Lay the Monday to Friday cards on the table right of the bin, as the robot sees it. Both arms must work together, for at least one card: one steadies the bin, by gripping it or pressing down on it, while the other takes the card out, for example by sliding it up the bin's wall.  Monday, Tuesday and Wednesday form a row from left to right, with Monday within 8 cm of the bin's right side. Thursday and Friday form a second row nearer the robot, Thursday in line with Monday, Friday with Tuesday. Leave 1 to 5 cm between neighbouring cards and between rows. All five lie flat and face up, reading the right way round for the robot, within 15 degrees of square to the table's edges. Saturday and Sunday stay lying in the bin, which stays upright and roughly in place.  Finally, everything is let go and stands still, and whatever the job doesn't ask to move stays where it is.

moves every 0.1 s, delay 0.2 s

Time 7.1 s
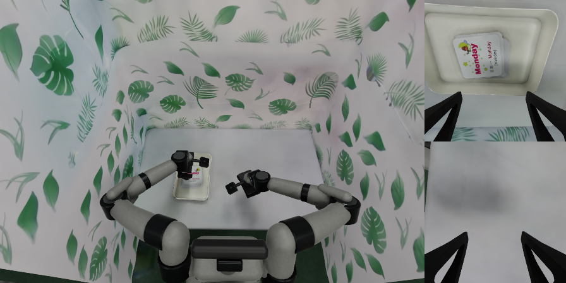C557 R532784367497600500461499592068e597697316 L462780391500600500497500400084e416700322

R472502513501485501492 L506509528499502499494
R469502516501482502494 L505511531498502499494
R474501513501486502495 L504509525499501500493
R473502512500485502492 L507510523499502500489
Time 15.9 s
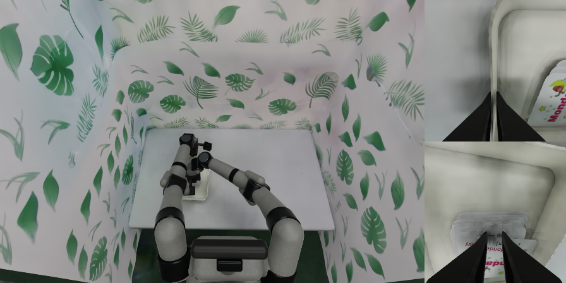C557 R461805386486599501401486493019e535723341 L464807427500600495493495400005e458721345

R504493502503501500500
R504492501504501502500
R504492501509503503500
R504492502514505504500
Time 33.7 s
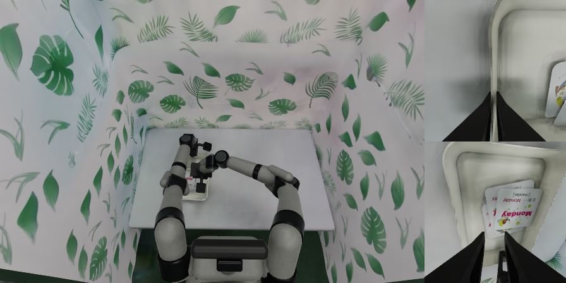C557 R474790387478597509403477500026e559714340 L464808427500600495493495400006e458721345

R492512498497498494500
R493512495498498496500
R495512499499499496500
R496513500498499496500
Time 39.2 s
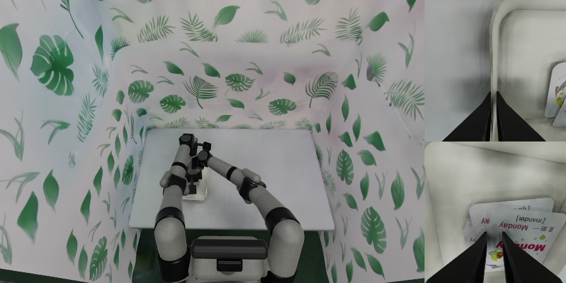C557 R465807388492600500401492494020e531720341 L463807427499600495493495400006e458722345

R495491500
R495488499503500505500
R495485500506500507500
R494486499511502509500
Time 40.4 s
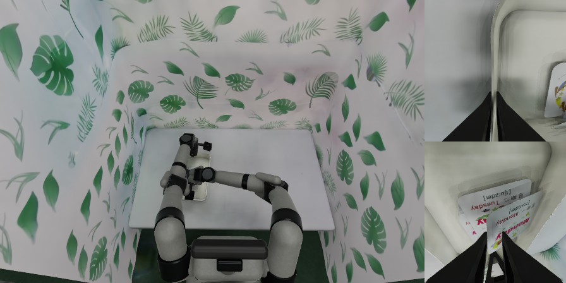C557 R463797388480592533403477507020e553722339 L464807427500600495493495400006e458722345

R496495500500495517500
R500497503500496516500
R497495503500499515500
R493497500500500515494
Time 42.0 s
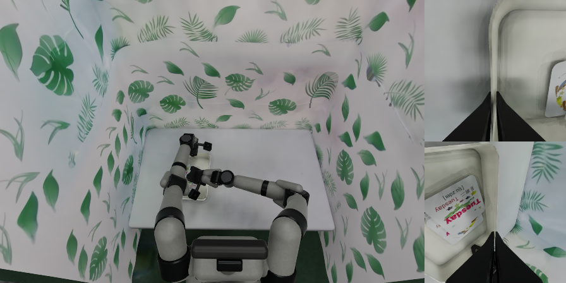C557 R462782385435568533429430504001e571726333 L464807427500600495492495400005e458722345

hold
hold
hold
hold
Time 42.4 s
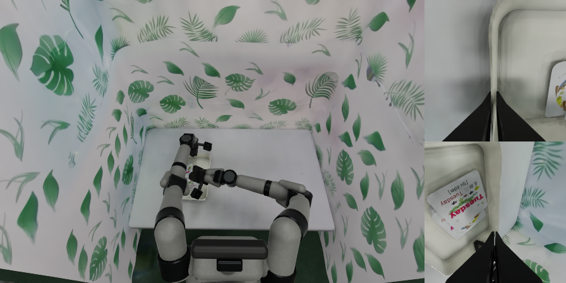C557 R464782385435568534429430505001e573725332 L464807427500600495492495400005e458722345

R500499502
hold
hold
hold
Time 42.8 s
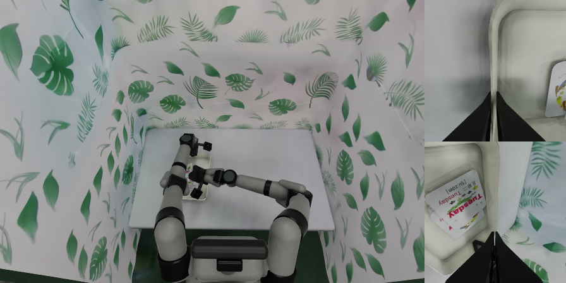C557 R464782386434567534430429504001e574724332 L464807427500600495492495400005e458722345

hold
R515500500500500501500
R530500499500500502500
R542503499500500502500
R528504498
R525502496499498501500
R528499495499497502500
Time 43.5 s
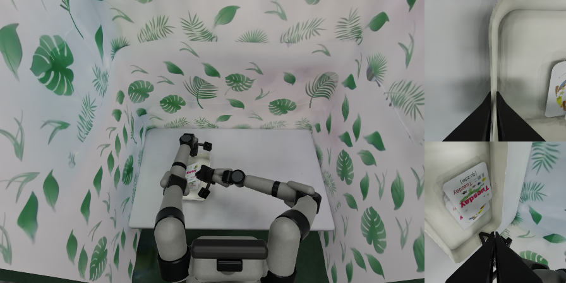C557 R474781386432565535432427504001e581721329 L464807427500600495492495400005e458722345

R535502496499499502500
R539505498500500501500
R537503495500498502500
R527502495
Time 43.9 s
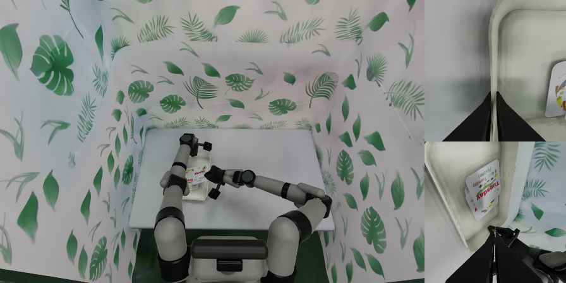C557 R485781385430562534435424504001e587718325 L464807427500600495492495400005e458722345

R529504497499499501500
R531502496500498502500
R534503497500498502500
R534505498
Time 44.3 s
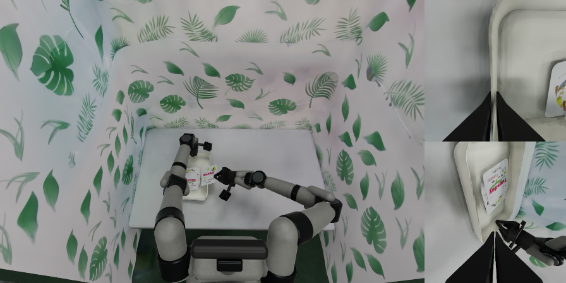C557 R496782383427560532438422503001e593714320 L464807427500600495492495400005e458722345

R528506498500499501500
R524507497
R520507498
R516508497499499500500
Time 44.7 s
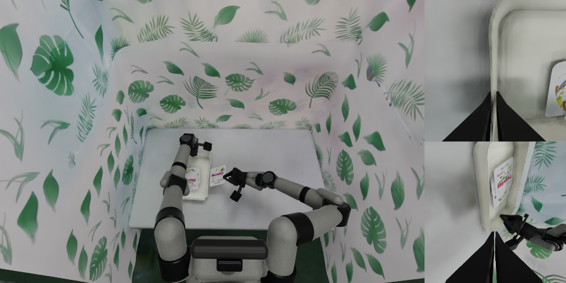C557 R507782383425557532440420501001e597711316 L464807427500600495492495400005e458722345

R511510497
R508510497
R503523496
R502535497
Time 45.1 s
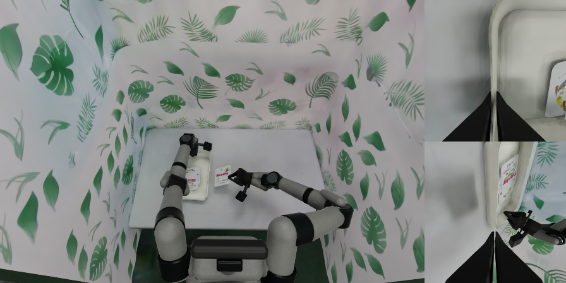C557 R512784383424557533440420501001e598711315 L464807427500600495492495400005e458722345

R500539495e494531500
R495528495e495527499
R496523495
R497517495498499500513
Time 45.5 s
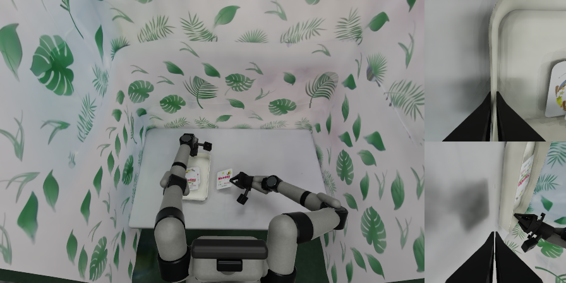C557 R514795383425557533440420501001e597718315 L464807427500600495492495400005e458722345

R498508496499499501513
R503507497499499493530
R508509497499499486522
R512515498500499482513
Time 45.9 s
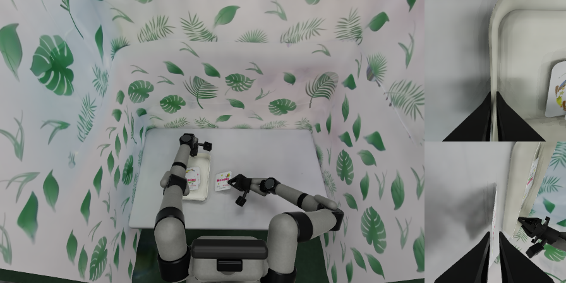C557 R513799383425557533440420502016e595722316 L464807427500600495492495400005e458722345

R513519499500499482500
R518517498500500482500
R521509499500500483500
R509481501501500484500
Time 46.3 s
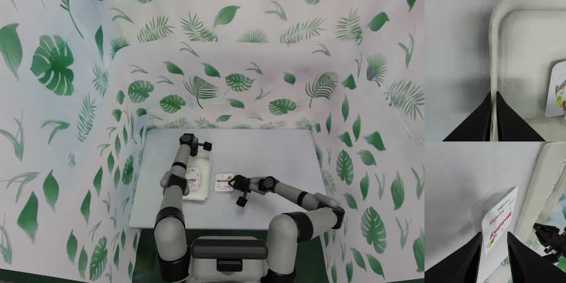C557 R517804382438572531424435502033e595718316 L464807427500600495492495400005e458722345

R499460501500500484500
R494466502501500491500
R500487503501500496500
R505506497
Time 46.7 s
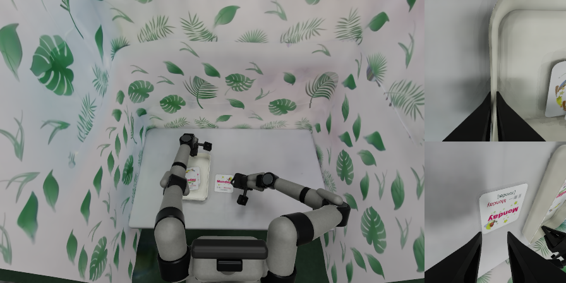C557 R519796383454583531413451502033e597711317 L464807427500600495492495400005e458722345

R505508496
R504507496
R504507496
R503505496
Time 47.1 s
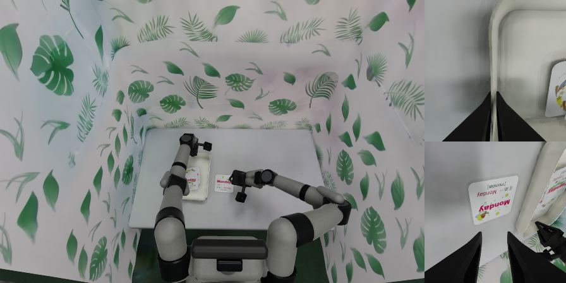C557 R518793384455583532412452501033e597709317 L464807427500600495492495400005e458722345

R501502498
hold
hold
hold
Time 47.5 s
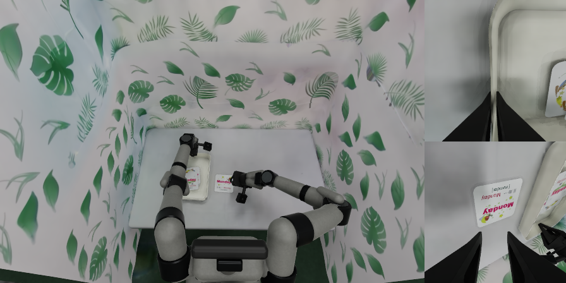C557 R519794383456584532412453502033e596709317 L464807427500600495492495400005e458722345

R485497501498499497500
R471494502496499495500
R459488503496497495500
R457486505496496495496
R460488507496496493500
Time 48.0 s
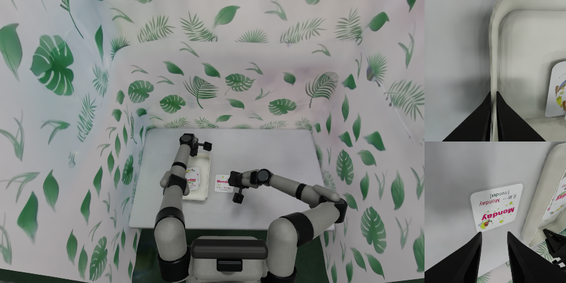C557 R514796382461588527409459506033e593710320 L464807427500600495492495400005e458722345

R466489508497496494500
R463490506497495494500
R463492506496495493500
R469492505497495495500
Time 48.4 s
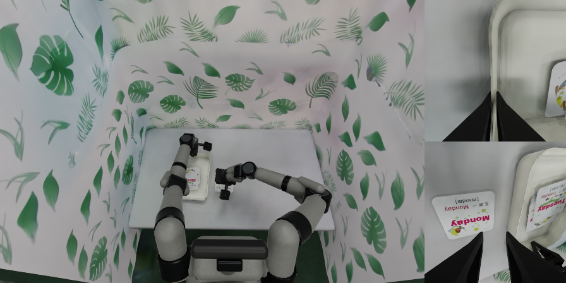C557 R500794383469593519405468504030e583713329 L464807427500600495492495400005e458722345

R466491504497494495500
R466494505496494492500
R464501505496491492500
R463502502497489494500
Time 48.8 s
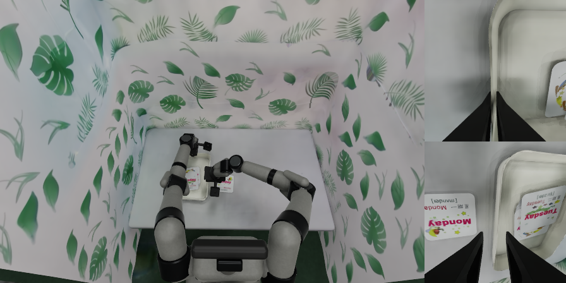C557 R489794384478597510402478501030e571715336 L464807427500600495492495400005e458722345

R474504502498492495500
R481506502499493496500
R487509502499494497500
R490510500499495497500
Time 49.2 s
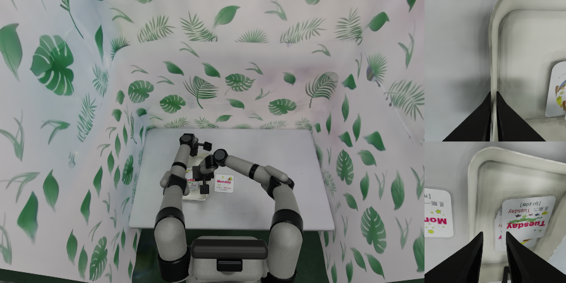C557 R478796385486599503401487491030e555716341 L464807427500600495492495400005e458722345

R490506500499495498500
R490503501499496499500
R492503501500497499500
R493503500500497500500
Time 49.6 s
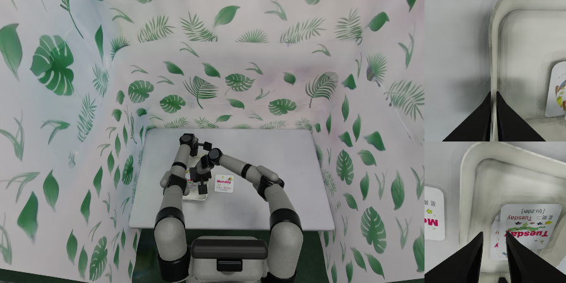C557 R476800386491600500402491485030e547718342 L464807427500600495492495400005e458722345

R494502500500497500500
R495502501499498500500
R494502501499498500500
R494501501500498500500
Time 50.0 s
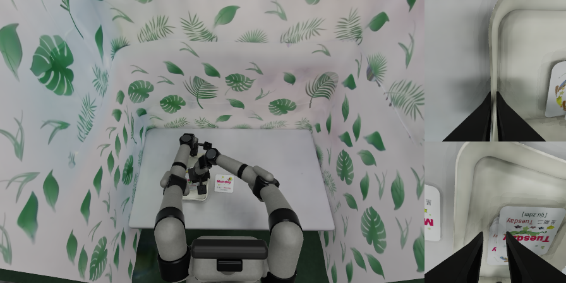C557 R475802386494600500402494482030e543718342 L464807427500600495492495400005e458722345

R494499500
R495498500
R497498501
R497498500
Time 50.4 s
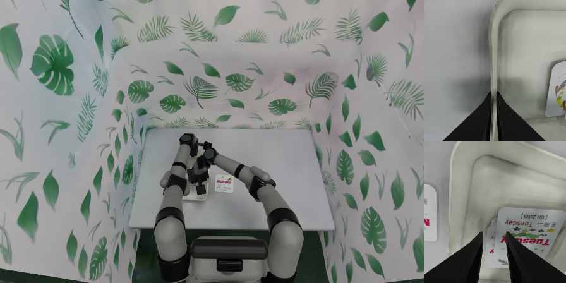C557 R474803386496600499402496480030e540719342 L464807427500600495492495400005e458722345

R498498500
R498499500
hold
hold
hold
